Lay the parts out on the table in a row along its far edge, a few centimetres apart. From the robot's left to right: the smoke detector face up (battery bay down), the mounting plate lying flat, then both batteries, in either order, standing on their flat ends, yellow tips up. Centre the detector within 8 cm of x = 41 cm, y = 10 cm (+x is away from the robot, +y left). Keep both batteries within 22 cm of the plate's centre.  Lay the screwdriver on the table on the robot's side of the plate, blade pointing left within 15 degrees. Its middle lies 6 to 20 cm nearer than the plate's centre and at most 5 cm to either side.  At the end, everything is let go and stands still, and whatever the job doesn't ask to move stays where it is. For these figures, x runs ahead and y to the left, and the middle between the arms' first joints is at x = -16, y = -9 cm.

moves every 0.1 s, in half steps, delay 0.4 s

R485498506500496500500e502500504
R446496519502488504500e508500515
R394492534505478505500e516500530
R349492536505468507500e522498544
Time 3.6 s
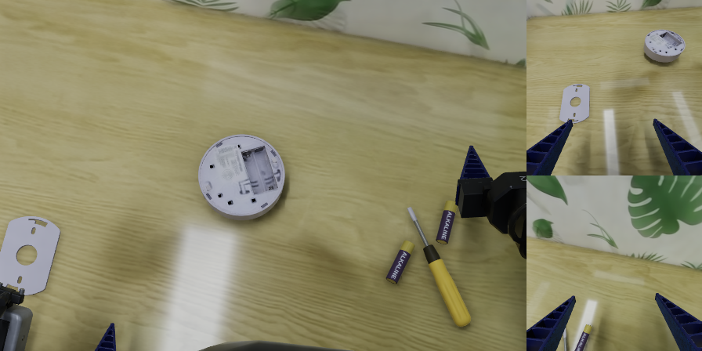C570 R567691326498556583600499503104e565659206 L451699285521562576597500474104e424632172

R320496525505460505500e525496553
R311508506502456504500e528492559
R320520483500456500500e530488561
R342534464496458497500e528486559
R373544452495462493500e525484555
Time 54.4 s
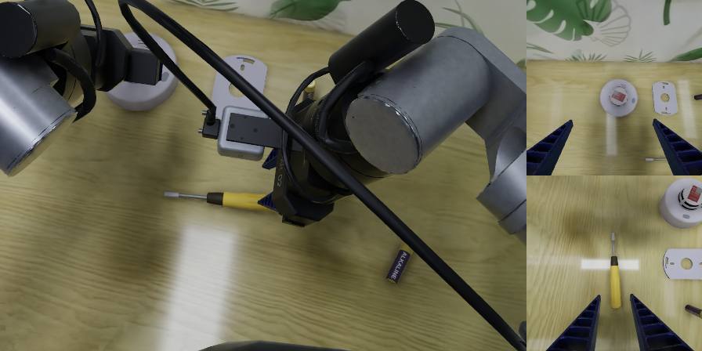C570 R500702319451587507515501599040e572635264 L459683351510581558599499484103e409636266

R542514501474542489500e495494507
R544514498472546489500e497494506
R550512496470552488500e497494506
R549512492470554486500e497494506
R549510490470556486500e495492507
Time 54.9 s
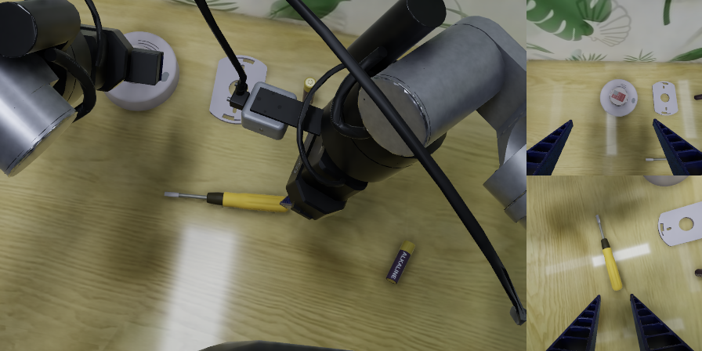C570 R508705319458591503541516590040e572634265 L459683351510581558599499484103e409636266

R551508487468558484500e495492507
R550506483468558484500e495492509
R546504482470558484500e497492506
R544504478469558482500e497492506
R542500478471556482500e495492507
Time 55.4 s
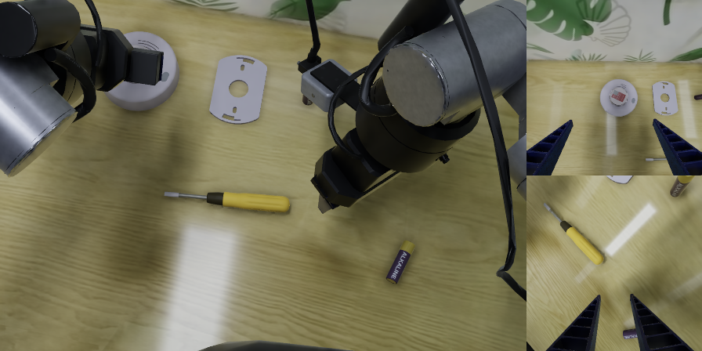C570 R521708316469595495581529551040e571632267 L459683351510581558599499484103e409636266

R535498477473552481500e495494507
R531496476474548483500e495492507
R527496476476544485500e495492507
R523494479480538484500e497494504
R518494484482532486500e497494504
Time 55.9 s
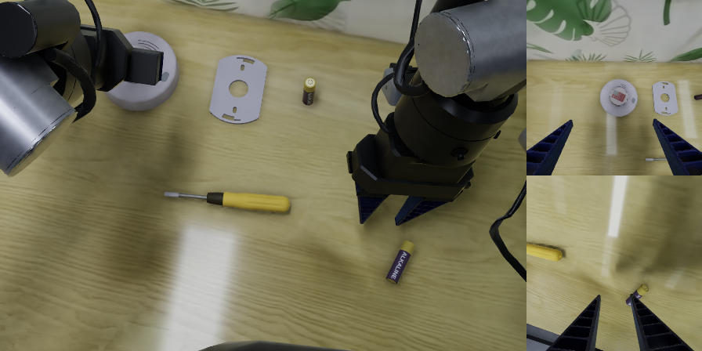C570 R533709311479596481598520494040e570630269 L459683351510581558599499484103e409636266

R515496488487526490500e495494505
R509496489489520493500e498498502
R505498493493510495500e498500500
Re498500500
hold
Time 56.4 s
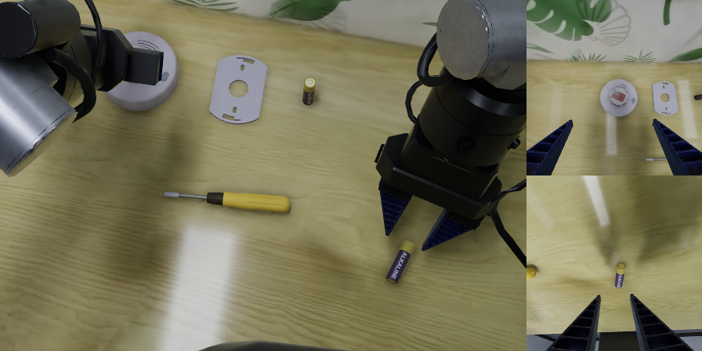C570 R539708305483594470590503457040e569629270 L459683351510581558599499484103e409636266

hold
hold
hold
R498520496
R497540492
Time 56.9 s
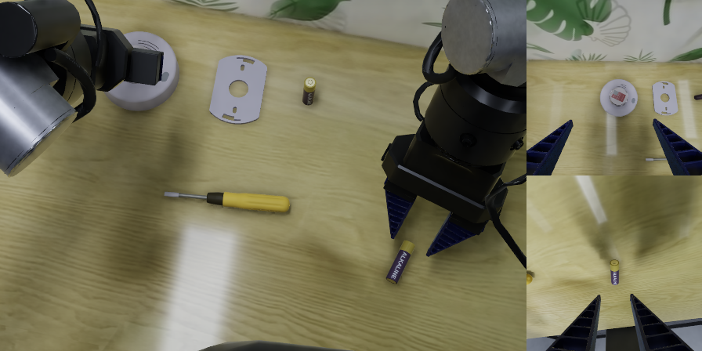C570 R540707304484593467587498452040e568628270 L459683351510581558599499484103e409636266

R498552488
R498556488
R499542490
R501524496
R502510500500500500460
R500502500500500500460
R500500500502500500475
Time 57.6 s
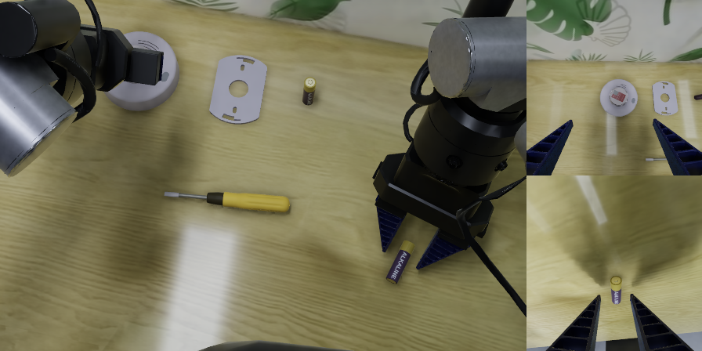C570 R539718302484593467587498452040e564630270 L459683351510581558599499484103e409636266

R500500500502498500487
R502502498500498500487e502494504
R502502500500500500487e499492506
R508478503
R500456500
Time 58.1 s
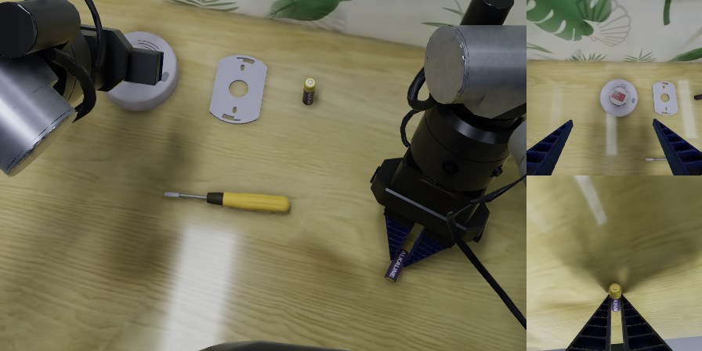C570 R539719302484593468587498451013e563630270 L459683351510581558599499484103e409636266

R494446499
R494446497
R494470497
R493492495
R495502493
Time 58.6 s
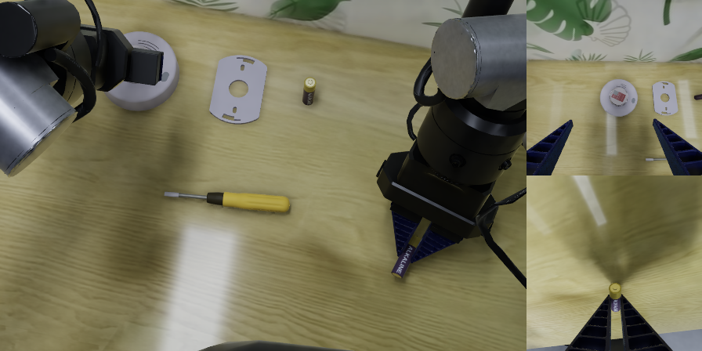C570 R540714303485593468587497451013e567630270 L459683351510581558599499484103e409636266

R495502493
R495502493
R495502493
R498500496
hold
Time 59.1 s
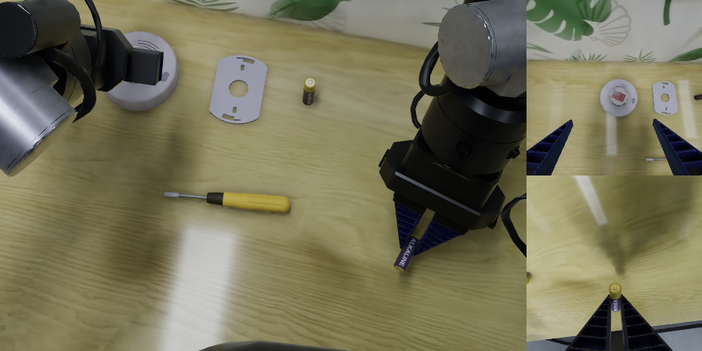C570 R539708303484594468587498451013e571629269 L459683351510581558599499484103e409636266

hold
hold
hold
R499498508506498497490
R496496517512496496490 L500498500
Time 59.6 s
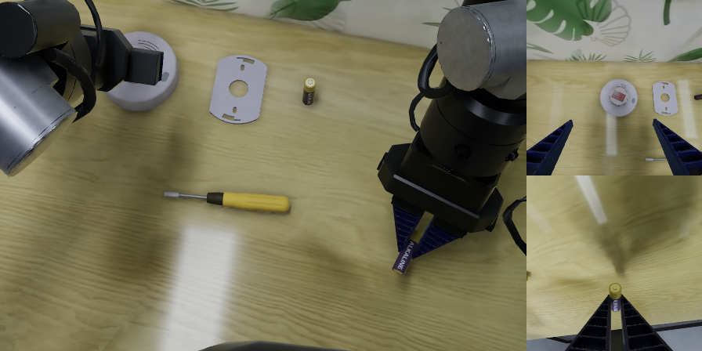C570 R539708302484593468587498452013e571629269 L459683351510581558599499484103e409636266

R493492527523494493490
R491490536533494490490
R487488540537490489490e539496487
R487486540537490489490e533490492
R489488540537490489490
R485492540537490489490
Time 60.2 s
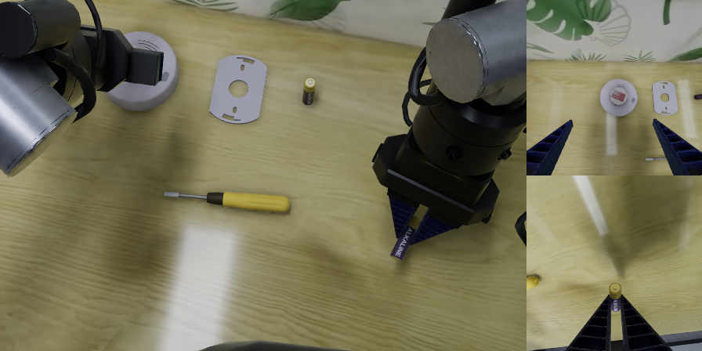C570 R538707307489597479588500453013e574630268 L459683351510581558599499484103e409636266

R487498538537490489490
R485498540537490489490
R487500538535492489490
R485500538537490489490
R485500536537490487490
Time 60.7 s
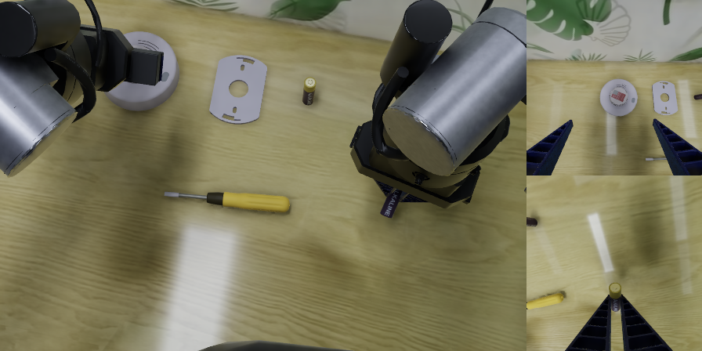C570 R535705319500599514592506461013e580630265 L459683351510581558599499484103e409636266

R484500534535492489490
R483500537535492489490
R487502536535492487490
R484504534535490489490
R487508536535492489490
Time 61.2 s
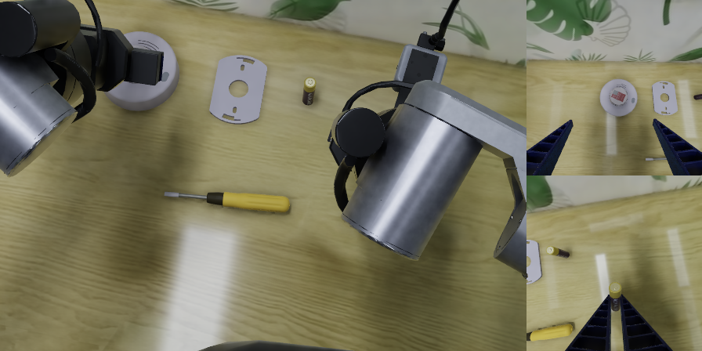C570 R533704330508588547595508470013e581633262 L459683351510581558599499484103e409636266

R489512536535492487490
R489514536535492487490
R492518535533494488490 L500502500
R492520535533494488490
R496528529527494488490
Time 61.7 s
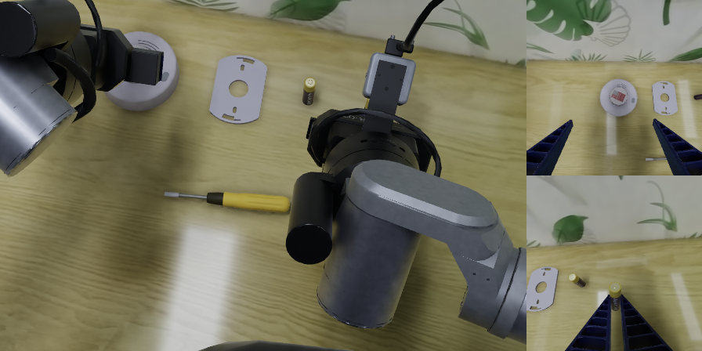C570 R529703342511565575598507480013e577638259 L459683351510581558599499484103e409636266

R498538518519496491490
R501540510509500495490
R504542501
R504526501
R504514499
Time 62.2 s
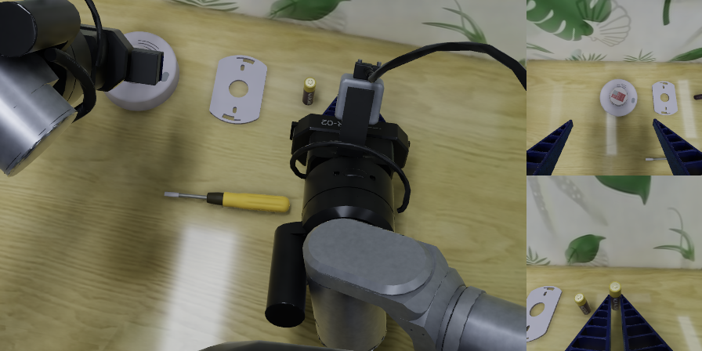C570 R526707351511539591599503487013e568644256 L459683351510581558599499484103e409636266

R502506500500500498523
R500502498500500500523
R500500498500500500518
hold
hold
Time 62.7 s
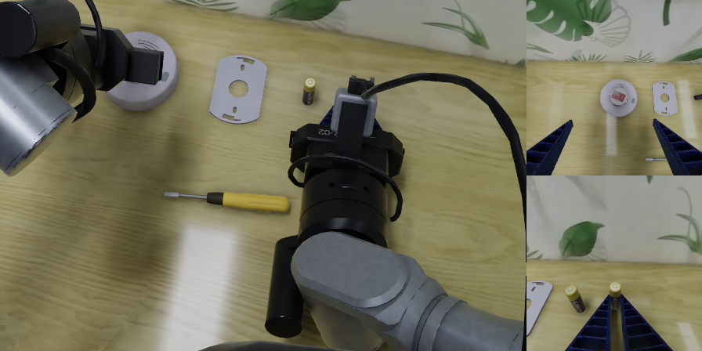C570 R526714352512537592599502487016e562646255 L459683351510581558599499484103e409636266

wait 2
R499484492
R498468486
R494460483500498502540
R493460481500498502540
R494464483500500502540
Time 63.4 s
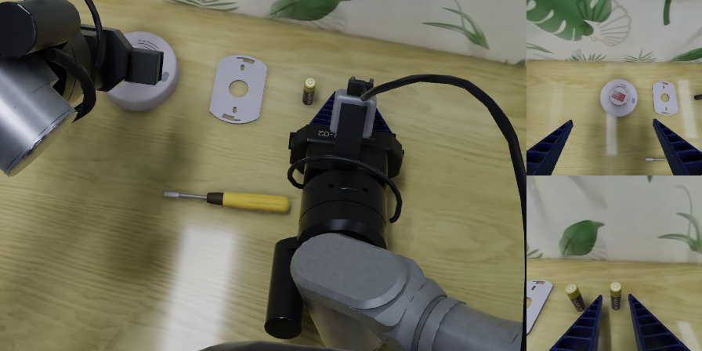C570 R527713351512537592599501487036e562646255 L459683351510581558599499484103e409636266

R494470487500500502534
R497478490500500502522
R497484492500500500508
R497486492
R497488494
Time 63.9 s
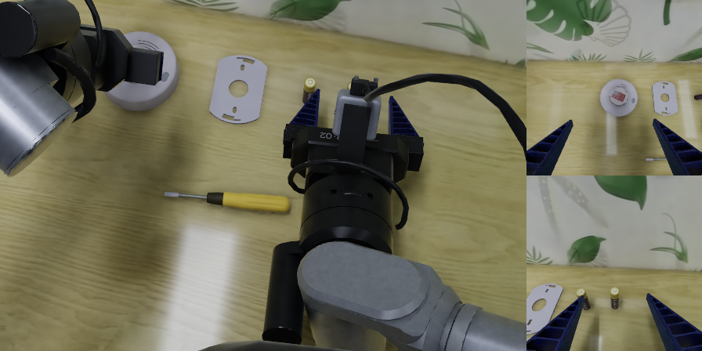C570 R526704347512536592599501487088e569645254 L459683351510581558599499484103e409636266

R499490496
R499490494
R499490494
R498490496e505492507
R498494498e505492507
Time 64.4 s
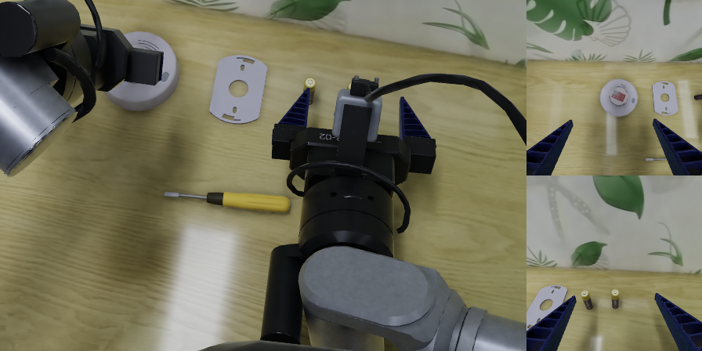C570 R526700345512536593599501487102e571645254 L459683351510581558599499484103e409636266

R496494501
hold
hold
hold
hold
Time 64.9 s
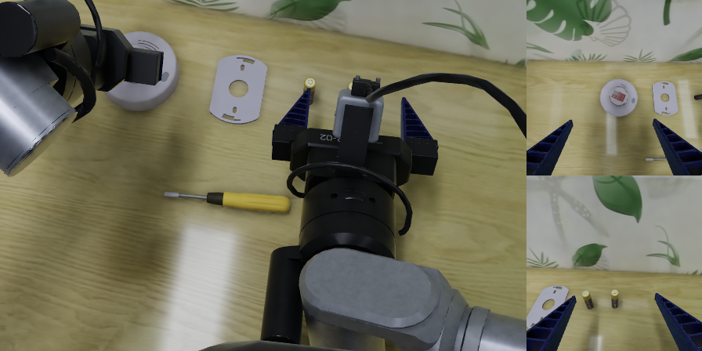C570 R526698344512536592599501487102e573644255 L459683351510581558599499484103e409636266

R497502494498500502500e503502496
R495512476491498505500e509512479
R492522453483496506500e518526455
R492520437479496511500e522534435
R499510432479496513500e525538416
R518492435485496512500e530536401
R537474441489498509500e528528389
R560460448495498505500e525520386
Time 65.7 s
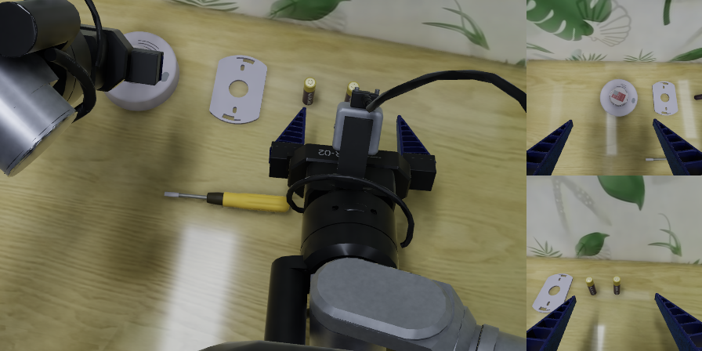C570 R524701338508544589599503489102e575647248 L459683351510581558599499484103e409636266

R575450456500500500500e523510386
R586446461503504496500e517502397
R580448465505504493500e513496412
R567458473505502491500e509492430
R542474482503502494500e504494457
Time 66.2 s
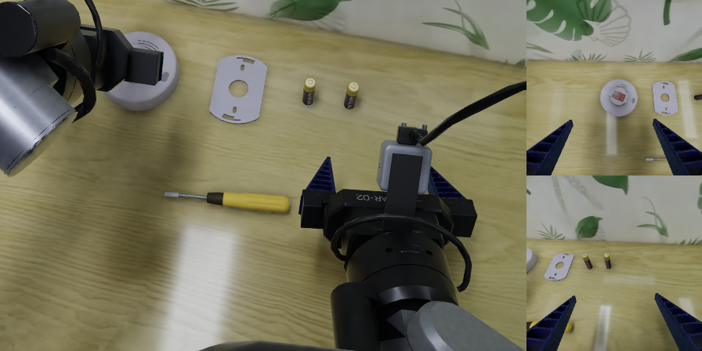C570 R533695323502553585600507494102e582654224 L459683351510581558599499484103e409636266

R517488492e502496482
R504498498
hold
hold
hold
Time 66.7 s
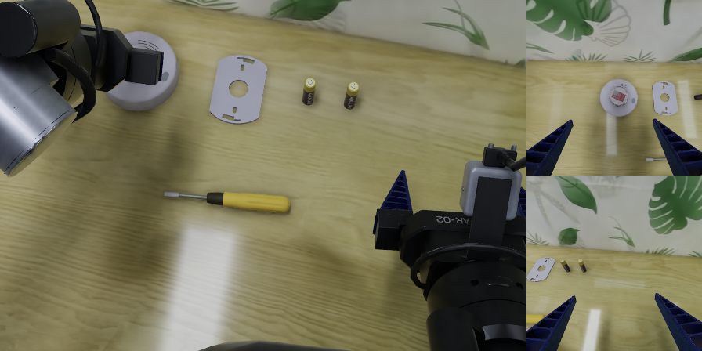C570 R548685316506550586600501492102e584653206 L459683351510581558599499484103e409637265

hold
L511500489500504498500e505514489
L527498460503512496500e517546457
L527488430507514493500e529578416
L493480414509508493500e543588381
L444476414512494496500e547578367
L413480421508484501500e544554375
L428488443504486503500e532528417
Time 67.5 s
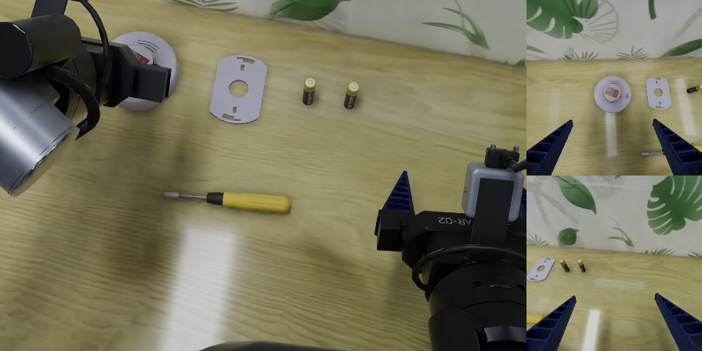C570 R548685316507550586600501492102e584653205 L462683345515580559597499478103e412642259

L465494476502492502500e511510464
L493496493
hold
hold
hold
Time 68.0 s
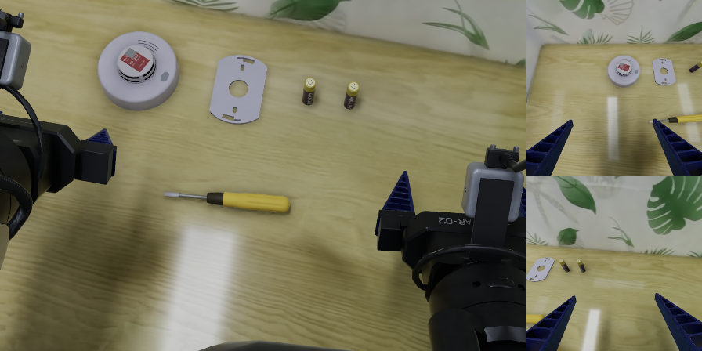C570 R548685316507550586600501492102e584653205 L449679328512576564598500482103e422657234

hold
hold
hold
hold
hold
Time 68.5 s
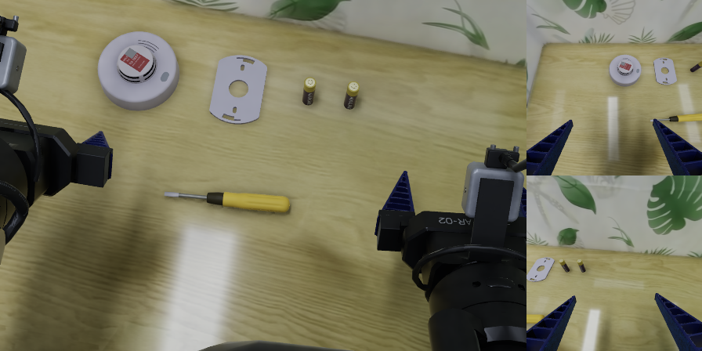C570 R548685316507550586600501492102e584653205 L449679327511576564598500483103e422658233

hold
hold
hold
hold
hold
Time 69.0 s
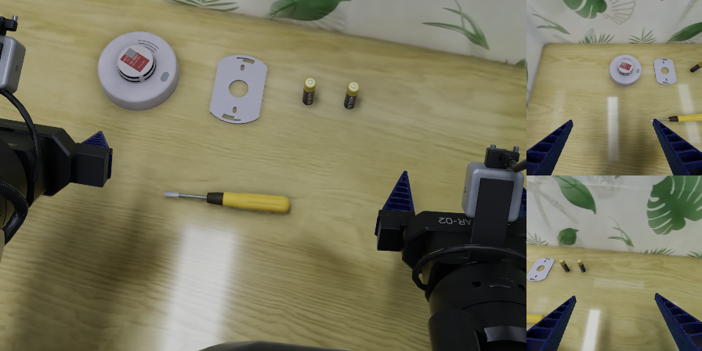C570 R548685316507550586600501492103e584653205 L449679327511576564599500483103e422658233

hold
hold
hold
hold
hold
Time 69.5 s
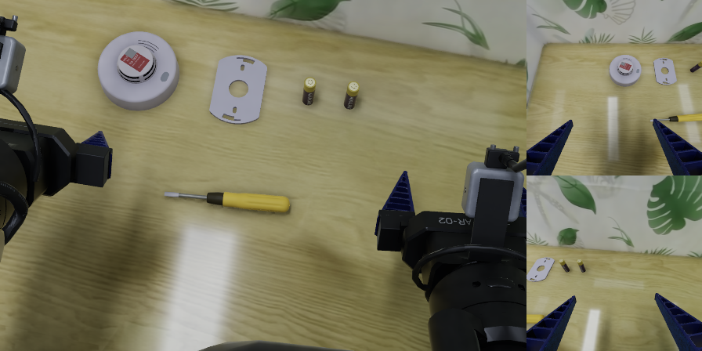C570 R548685316507550586600501492103e584653205 L449679327511576564599500483103e422658233

done
